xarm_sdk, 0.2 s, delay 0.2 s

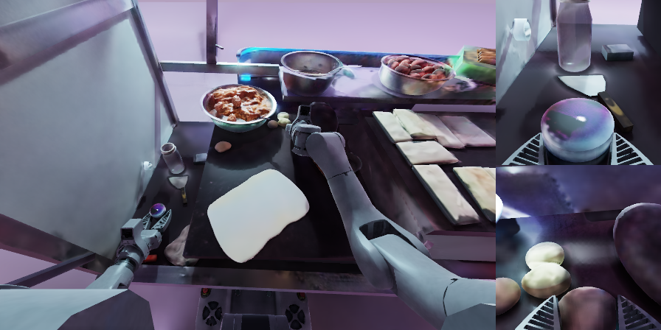R 734 -177 47, 84 -13 -53, -15 -99 0, 53. L 366 392 -120, 88 5 -47, 6 -100 1, 62. Base. Head 0 50. Camera 53 23 580, 64 2 -77, 3 -100 0
right.set_servo_cartesian([733.6, -177.4, 46.6, 179.7, -58.0, -8.6])
right.set_gripper_position(376)
left.set_servo_cartesian([366.2, 392.0, -120.2, 179.3, -61.7, 4.3])
left.set_gripper_position(441)
base.move(0.0, 0.0, 0.0)
head.move(0.0, 50.3)

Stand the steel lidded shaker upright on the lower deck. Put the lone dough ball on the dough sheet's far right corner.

right.set_servo_cartesian([731.2, -180.1, 46.5, 180.2, -58.5, -8.5])
right.set_gripper_position(358)
left.set_servo_cartesian([365.5, 392.3, -120.5, 179.3, -61.7, 4.3])
left.set_gripper_position(340)
base.move(-0.1, 0.1, 0.0)
